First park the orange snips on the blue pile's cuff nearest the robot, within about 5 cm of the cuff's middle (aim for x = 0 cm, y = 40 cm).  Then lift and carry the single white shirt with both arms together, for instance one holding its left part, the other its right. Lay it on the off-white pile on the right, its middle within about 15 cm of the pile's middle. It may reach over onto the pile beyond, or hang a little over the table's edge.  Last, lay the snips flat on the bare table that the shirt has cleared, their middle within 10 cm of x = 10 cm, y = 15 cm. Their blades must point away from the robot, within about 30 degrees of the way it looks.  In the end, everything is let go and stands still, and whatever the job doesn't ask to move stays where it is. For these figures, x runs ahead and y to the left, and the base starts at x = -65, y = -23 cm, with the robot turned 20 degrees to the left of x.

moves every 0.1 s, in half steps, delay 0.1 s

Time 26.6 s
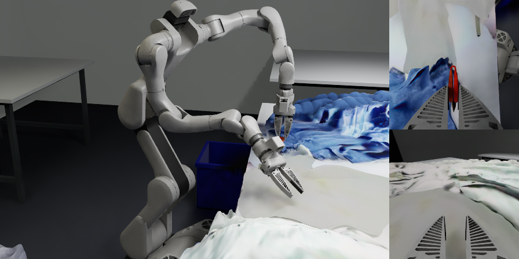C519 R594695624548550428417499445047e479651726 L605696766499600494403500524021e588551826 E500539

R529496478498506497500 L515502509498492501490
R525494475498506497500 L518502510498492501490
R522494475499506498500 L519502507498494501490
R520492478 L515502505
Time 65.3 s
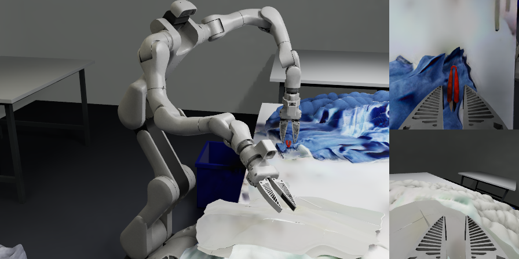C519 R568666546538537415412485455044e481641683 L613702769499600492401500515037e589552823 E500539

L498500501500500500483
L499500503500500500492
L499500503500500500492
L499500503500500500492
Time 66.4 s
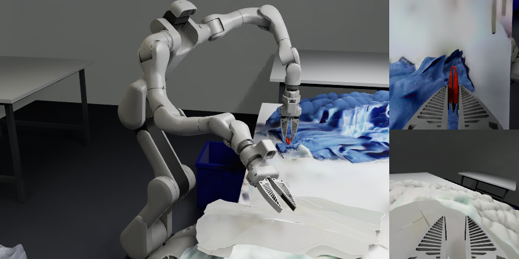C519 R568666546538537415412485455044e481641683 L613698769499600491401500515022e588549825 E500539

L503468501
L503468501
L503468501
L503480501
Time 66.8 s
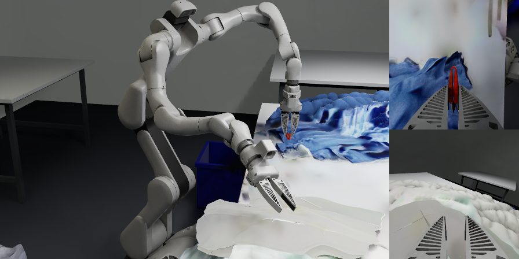C519 R568666546538537415412485455044e481641683 L613692769499600491401500515022e587546826 E500539

L503492501
L501500502
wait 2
L506500494499502498490e501500494
L518500477497508495490e503500486
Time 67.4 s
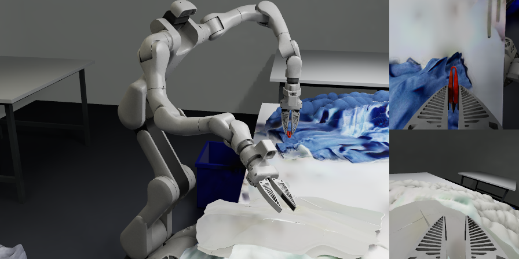C519 R568666546538537415412485455044e481641683 L613690769499600491401500515021e586545827 E500539

L539498450492518491490e506500472
L551496423490528487490e509502461
L555494402489536486490e511506449
L546496384488544484490e511508439
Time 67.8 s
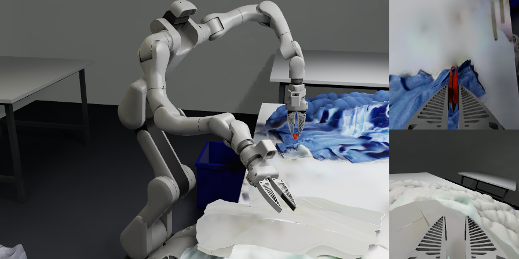C519 R568666546538537415412485455044e481641683 L621689758505599486405509529021e587545821 E500539

L534498373488554484490e510512433
L513500365490564487490e507516425
L489504365493570488490e506522419
L464512374498574489490e502526416
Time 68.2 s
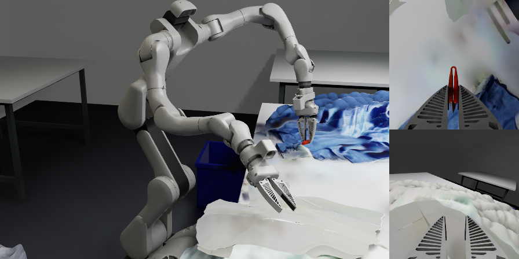C519 R568666546538537415412485455044e481641683 L628688734509597476425522562021e589547808 E500539

L440522389502578492490e498530414
L424532408507580493490e493534413
L415540431512582493490e488538416
L411544452516578495490e484538421
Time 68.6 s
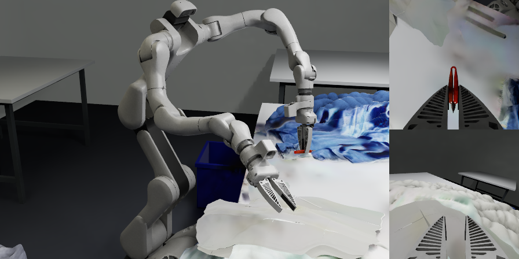C519 R568666546538537415412485455044e481641683 L620691715503597475464524590021e588552794 E500539

L416546475518574496490e482540426
L425544490518568496490e479538433
L436540502518560496490e477534441
L448534507518552496490e478532450
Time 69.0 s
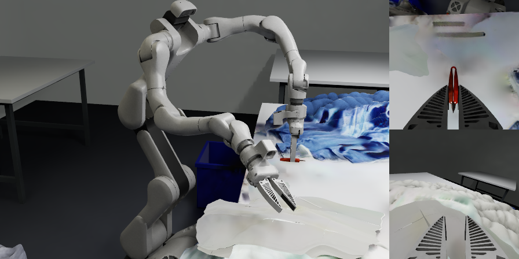C519 R568666546538537415412485455044e481641683 L605700710499599489520511597021e585559779 E500539

L460528508517542497490e482528459
L472522508512530497490e485522469
L483514506506518499490e491512482
L489504502503508501490e496504493
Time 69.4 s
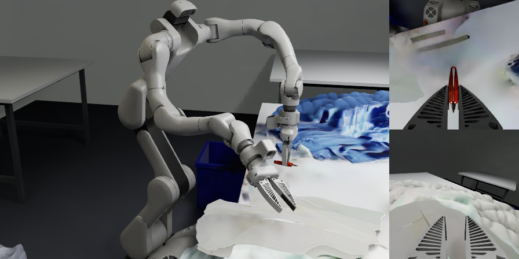C519 R568666546538537415412485455044e481641683 L599704712501600499544501590021e581564772 E500539

L494502499
L494502499
L494500499
L494500499
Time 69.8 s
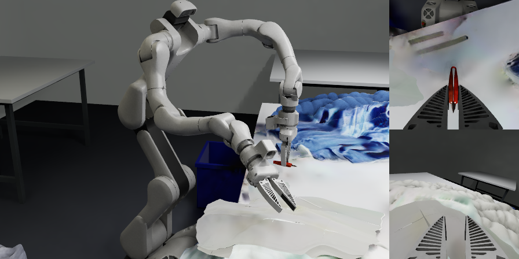C519 R568666546538537415412485455044e481641683 L598705712501600500547500588021e581565771 E500539

hold
L497506499
L497512499
L500514500
L500514500
L502512499
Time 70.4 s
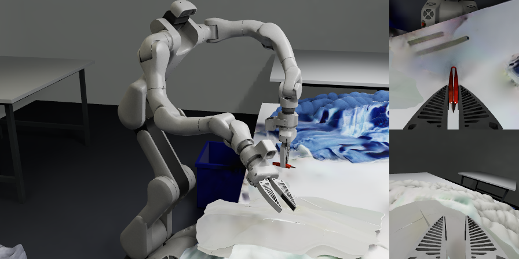C519 R568666546538537415412485455044e481641683 L598707712500600500547500588021e581566770 E500539

L502510499
L501510502
L501510502
L503510501
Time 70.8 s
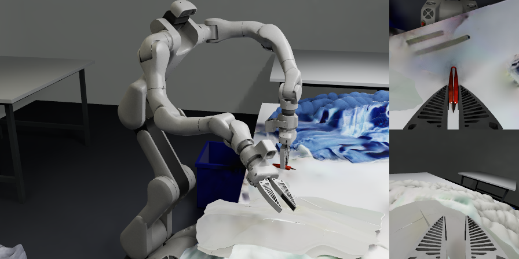C519 R568666546538537415412485455044e481641683 L598708712500600500547500588021e581567770 E500539

L502508499
L501506502
L501506502
L503506501
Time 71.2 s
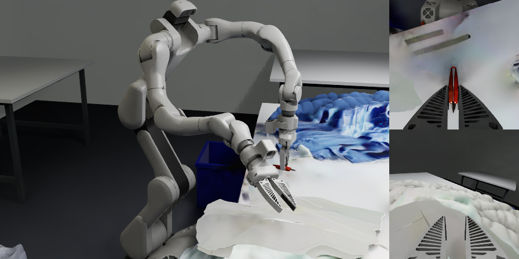C519 R568666546538537415412485455044e481641683 L598710712500600500547500588021e580568769 E500539

L503508501
L500508500
L500506500
L503506501
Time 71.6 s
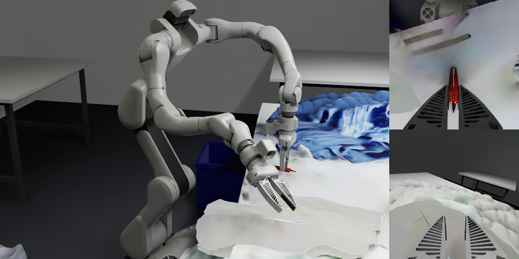C519 R568666546538537415412485455044e481641683 L598711712500600500547500588021e580569769 E500539

L503506501498498501490
L501506502
L503506501
L503506501
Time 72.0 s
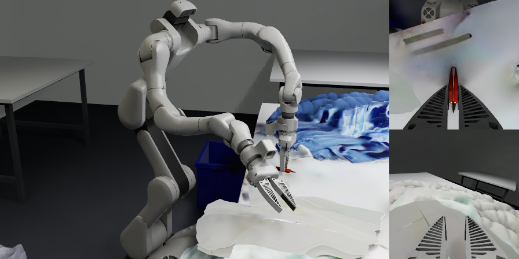C519 R568666546538537415412485455044e481641683 L598712712500600499547501588021e580570769 E500539

L503504501
hold
hold
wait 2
L500500500500500500528
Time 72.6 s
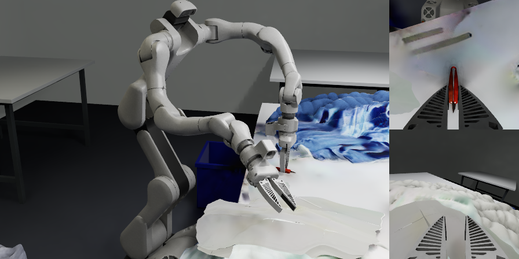C519 R568666546538537415412485455044e481641683 L598712712500600499546501589021e580570769 E500539

L500500500500500500528
L500500500500500500520
hold
hold
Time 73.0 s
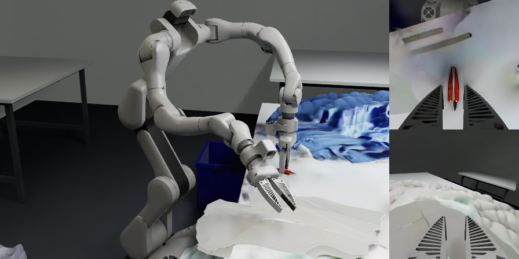C519 R568666546538537415412485455044e481641683 L598712712500600499546501589047e580570769 E500539

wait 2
L500488500
L500476500
L500468500
L499466498
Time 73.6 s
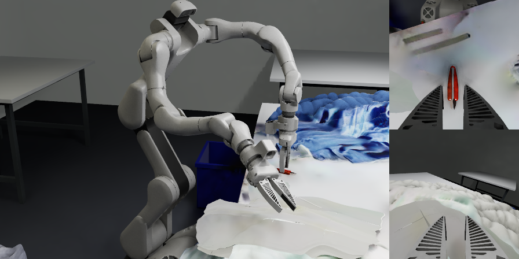C519 R568666546538537415412485455044e481641683 L598710712500600499547501588047e581568770 E500539

L499464498
L499464498
L499468498
L498470497
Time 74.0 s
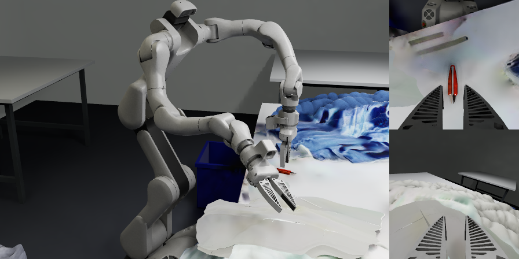C519 R568666546538537415412485455044e481641683 L598704712500600499547501588047e581564772 E500539

L498468497
L498466497
L497464499
L496466500
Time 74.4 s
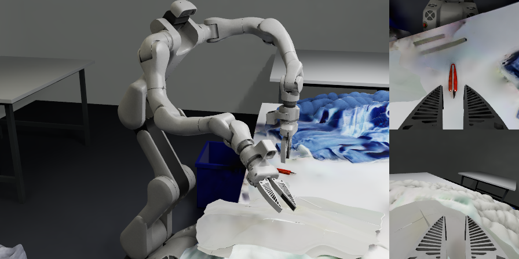C519 R568666546538537415412485455044e481641683 L599698712500600499547501589047e581560773 E500539

L494466499
L496468498
L497480499
L497492499
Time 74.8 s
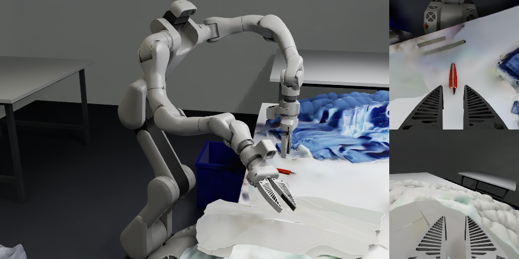C519 R568666546538537415412485455045e481641683 L599693712500600499547501589047e581557774 E500539

L494496499
L494496499
L496496500
L496496500
L496498500
hold
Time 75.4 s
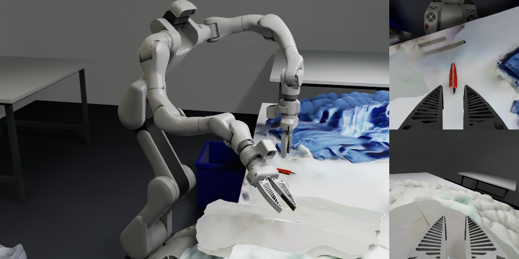C519 R568666546538537415412485455045e481641683 L598692712500600499547501589047e582556775 E500539

hold
hold
hold
hold
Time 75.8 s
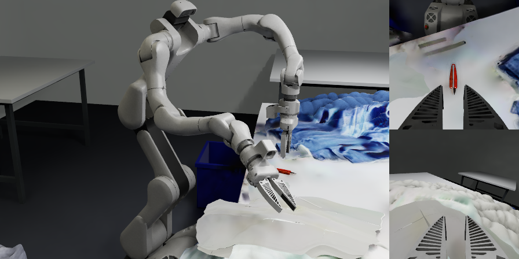C519 R568666546538537415412485455045e481641683 L598692712500600499547501588047e582556775 E500539

hold
hold
hold
hold
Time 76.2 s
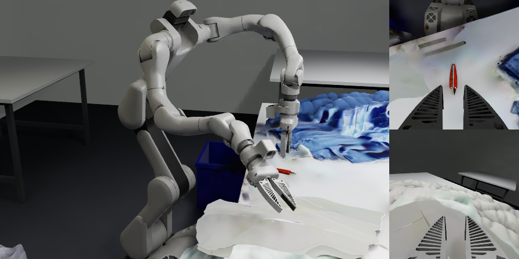C519 R568666546538537415412485455045e481641683 L598692712500600499547501588047e582556775 E500539

hold
hold
hold
hold
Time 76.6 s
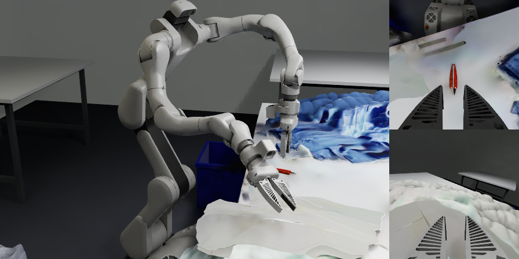C519 R568666546538537415412485455045e481641683 L598692712500600499547501588047e582556775 E500539

done
